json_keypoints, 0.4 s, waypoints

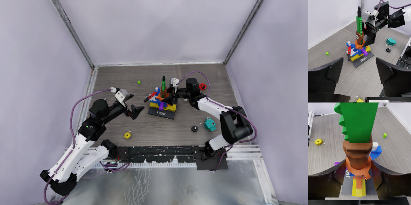R 320 -32 171, 24 94 -23, 97 -24 1, 64. L 199 117 318, 65 -75 -13, -76 -65 0, 89. Camera -164 11 956, 49 2 -87, -1 -100 -3
{"right": {"points": [291.5, -145.5, 198.8, 279.2, -22.2, 170.3, 360.7, -42.4, 171.4]}, "left": {"points": [121.9, 207.8, 334.0, 158.3, 82.1, 318.5, 240.7, 152.9, 318.5]}}

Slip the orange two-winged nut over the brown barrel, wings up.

{"right": {"points": [291.0, -147.0, 198.2, 299.0, -28.9, 168.8, 340.9, -39.6, 169.0]}, "left": {"points": [124.0, 209.7, 332.1, 160.1, 84.0, 316.4, 242.9, 155.0, 316.5]}}
